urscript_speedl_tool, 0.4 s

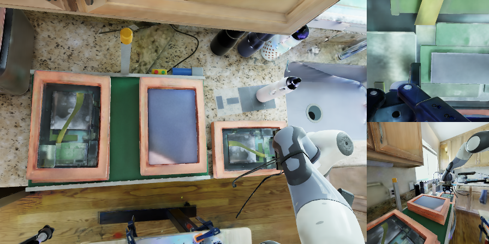R 607 899 32, -1 100 -1, -3 1 100, 73. Camera 934, 24 96 13, 97 -24 0

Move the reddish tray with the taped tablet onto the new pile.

speedl(in_tool([0.002, 0.004, -0.023, 0.00, 0.00, 0.00]), a=5)
rq_move(43)
